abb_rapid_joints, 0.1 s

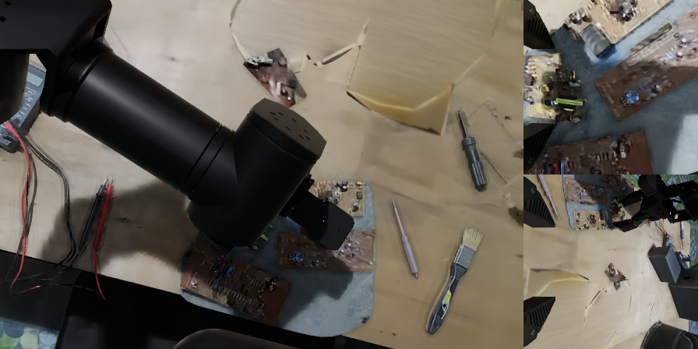R joints -98 -71 121 -72 -58 -21 78, 459 -320 195, -5 74 -67, 100 7 0, 82. L joints -77 18 -103 -121 35 83 -34, 266 7 6, -1 2 -100, -93 36 2, 87. Camera 153 66 854, 20 -8 -98, 24 -96 13
T_ROB_R: MoveAbsJ [-98.4,-70.8,121.3,-72.2,-57.7,-20.6,77.8], vmax, fine, tool0;
T_ROB_R: g_MoveTo 82.0;
T_ROB_L: MoveAbsJ [-77.3,18.5,-103.3,-120.8,34.6,82.7,-34.3], vmax, fine, tool0;
T_ROB_L: g_MoveTo 87.5;

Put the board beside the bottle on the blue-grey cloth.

T_ROB_R: MoveAbsJ [-104.2,-73.2,122.1,-85.3,-52.6,-5.9,69.4], vmax, fine, tool0;
T_ROB_R: g_MoveTo 82.7;
T_ROB_L: MoveAbsJ [-79.2,18.8,-101.1,-123.4,36.3,85.1,-35.5], vmax, fine, tool0;
T_ROB_L: g_MoveTo 87.7;
